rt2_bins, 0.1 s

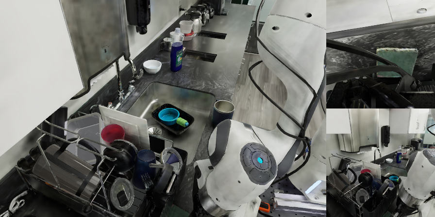R 343 306 72, 29 -3 -96, 16 99 1, 86. Camera 308 590 705, 29 -71 -63, -92 -38 0

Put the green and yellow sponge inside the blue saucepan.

0 128 128 128 128 128 128 8
